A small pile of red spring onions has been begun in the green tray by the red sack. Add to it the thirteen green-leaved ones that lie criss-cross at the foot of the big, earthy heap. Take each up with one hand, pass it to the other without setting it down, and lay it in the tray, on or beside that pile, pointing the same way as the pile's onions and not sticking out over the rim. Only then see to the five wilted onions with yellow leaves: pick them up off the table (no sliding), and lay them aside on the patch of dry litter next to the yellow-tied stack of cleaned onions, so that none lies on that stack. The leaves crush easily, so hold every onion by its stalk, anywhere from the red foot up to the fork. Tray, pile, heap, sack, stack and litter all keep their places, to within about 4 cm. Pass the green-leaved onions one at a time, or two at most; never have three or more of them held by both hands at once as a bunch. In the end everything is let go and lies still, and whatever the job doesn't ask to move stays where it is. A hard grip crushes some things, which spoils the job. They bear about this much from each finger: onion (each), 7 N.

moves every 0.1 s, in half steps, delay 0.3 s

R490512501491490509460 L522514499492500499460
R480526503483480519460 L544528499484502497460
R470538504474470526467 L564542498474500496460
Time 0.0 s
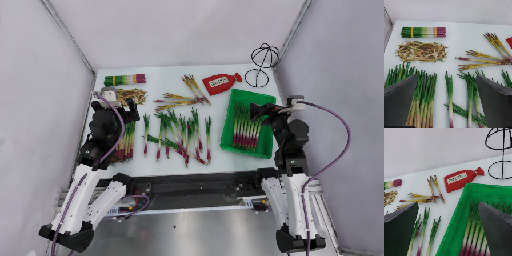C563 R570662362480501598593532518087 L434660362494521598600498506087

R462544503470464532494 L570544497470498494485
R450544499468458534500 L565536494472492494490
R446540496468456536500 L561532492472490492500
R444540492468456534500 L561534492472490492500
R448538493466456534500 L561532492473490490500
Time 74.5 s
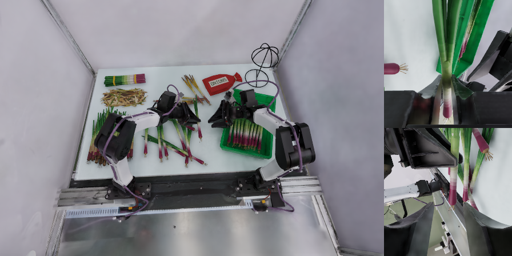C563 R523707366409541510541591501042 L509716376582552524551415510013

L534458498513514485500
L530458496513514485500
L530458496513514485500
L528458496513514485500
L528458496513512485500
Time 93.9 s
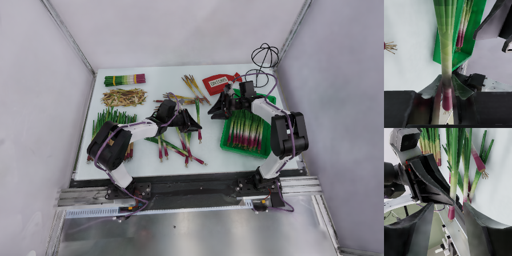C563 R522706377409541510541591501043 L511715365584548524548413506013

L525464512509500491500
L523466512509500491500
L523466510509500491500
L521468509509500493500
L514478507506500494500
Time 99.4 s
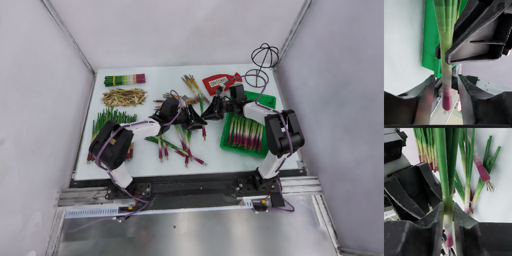C563 R513711376410541511542591500013 L515710367587543526544410502034

L478490499
L454480497
R524500500498500498500 L448482493499500516500
R550500501498502494500 L450480495498500530500
R572502501499506480500 L460490491495502542500
R586498502500508466500 L464498496493500552500
R586490500503508454500 L460510493492500556500
R586488500504508446500 L457518487490498559500
R592498496500510442500 L457522481490500561500
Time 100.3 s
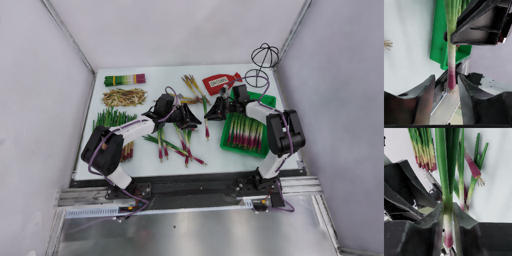C563 R519713377412546512545589496013 L508707366581553526554416503034

R599510493494512439500 L457526479490498563500
R603514489492512437500 L457530481488498563500
R605512489492512435500 L455540483486498565500
R605506489492512435500 L453546483486498567500
R607502491490512435500 L453546483486496567500
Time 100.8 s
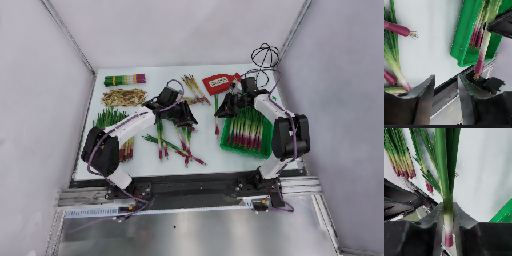C563 R532711379428567518567574494013 L502706365561575526577436504034

R609500491490512435500 L453542483488496565500
R611502491488512437500 L455540485488496565500
R611516487484512437500 L457540487488496565500
R609528487480512435500 L459542489490498565500
R599550487478512434500 L461554487490498555500
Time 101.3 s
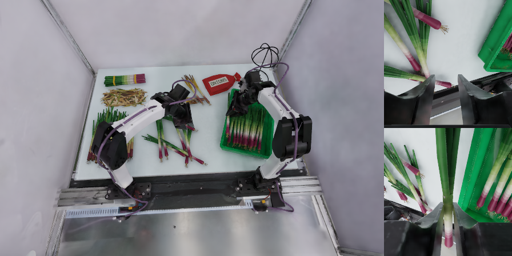C563 R547711379455587520587548486013 L497711364533592521593465508034

R589566488476512434500 L459566487493496546500
R569574487479510447500 L465552490494494532500
R551572487485508461500 L474536494497494522500
R535566486488506473500 L482524493497496516500
R527554488491504481500 L486520493497496514500
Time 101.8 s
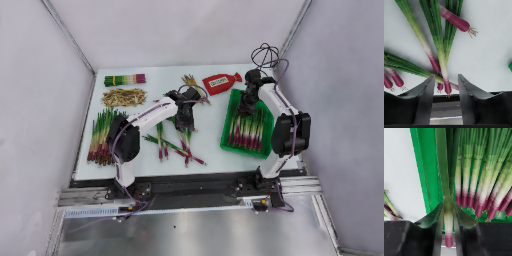C563 R561716380486598516596518477013 L493718362506598516599493507034

R523548491493504486500 L487520491495496512500
R518544493495504488500 L489520491495496512500
R516542493495504488500 L489518489495496510500
R517542491495504490500 L493514491495496508500
R515536491495502490500 L494506494
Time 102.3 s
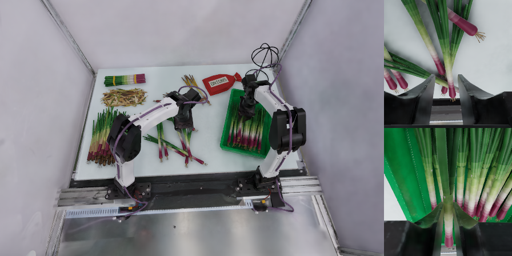C563 R565724379496599512597507476013 L492720363502599517600497508034

R515534491495502490500
R515534491495502490500
R515534491493502489500 L502496502
R515534487493502489500 L502496502
R515528487493502489500 L502496502
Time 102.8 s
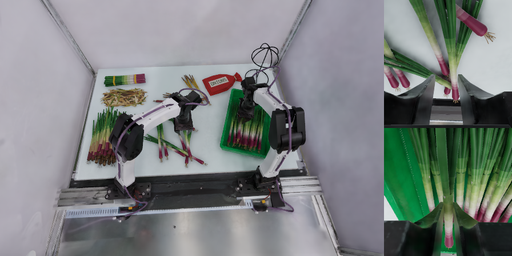C563 R565727379496599513597507475013 L490723361497599514600502510034

R515524487493502489500 L502496502
R515520487493502489500 L502496502
R515518487493502489500 L502496502
R515518487491502489500 L502496502
R515518485491502489500 L502496502
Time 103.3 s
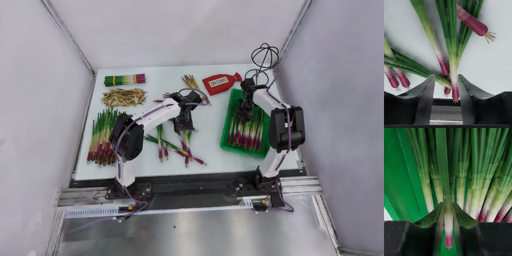C563 R565730379496599514597507475013 L490723361497599514599502510034

R513516487493502491500 L502498502
R511510487494502494500 L502498502
R507504490496502496500 L502498502
R504500494 L502498502
R502500494 L502498502
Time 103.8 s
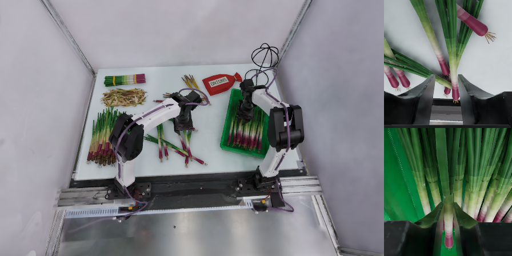C563 R566732379499599512597504475013 L490723361497599514599502510034

R500500494 L502498502
R500500494 L502498502
R500500494 L502498502
R500500496
R500500496
L502498502
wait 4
R500500500500500500507 L511506485500490500500
R500500500500500500507 L522514469500480500500
R500488500500500500506 L520514471500482500500
R500476504 L514514475500486502500
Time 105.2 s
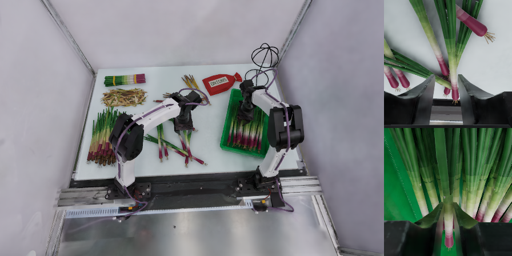C563 R567732378501599511597502474014 L490723361497599514599501510034

R500458506 L499510486500490504500
R497444512 L493508491500492504500
R497436520508500503500 L491508491
R497436522510500503500 L491510491
R497440518510500503500 L490508493
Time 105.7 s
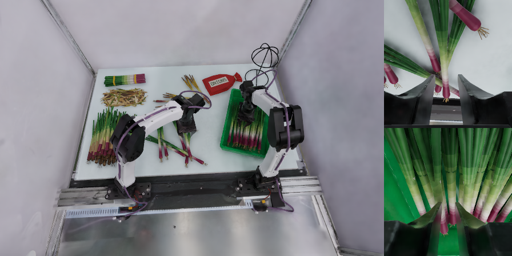C563 R567731375502600506597500474020 L494723359498599515599500517034

R497444516510500503500 L494502496
R497446518512500503500
R497446518514500503500
R497444520514498503500
R497444520514498503500
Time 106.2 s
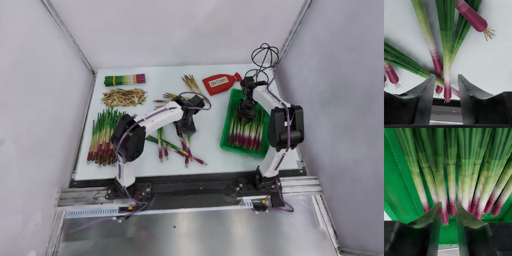C563 R567726376502600505596499474020 L493725358496599514598502519034

R497448522514498503500
R497456522514498503500
R497462520514498503500
R497464520514498503500
R497464522516498503500
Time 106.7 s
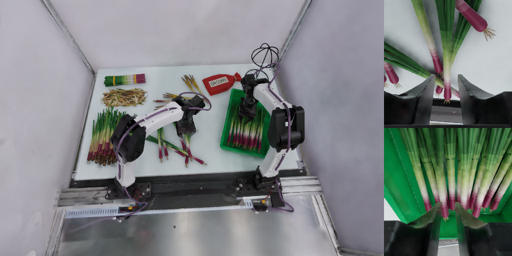C563 R567723376502600504596499474020 L493725358495599514598502519034

R497464522516500503500
R497468522514500503500
R497478516510498503500
R497492508
R500504498
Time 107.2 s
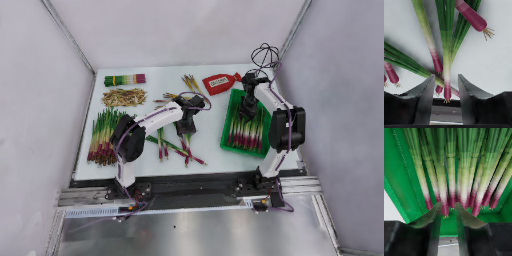C563 R567720377502600507596500474020 L493724358496599515598501519034

R500508498
R500508498
R500508498
R500506498
R498506498
R498506498
R498506498
R500506498
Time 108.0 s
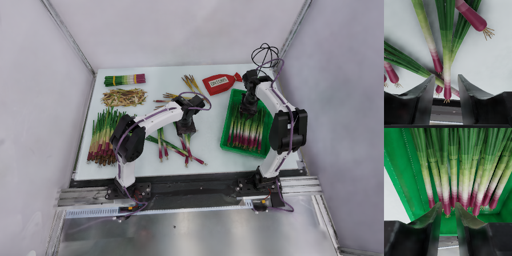C563 R567717378501599511597502474020 L493724358496599515598502519034

R500506498
R498506498
R498506498
R498506498
R500506498
R500506498
R500506498
R498504500
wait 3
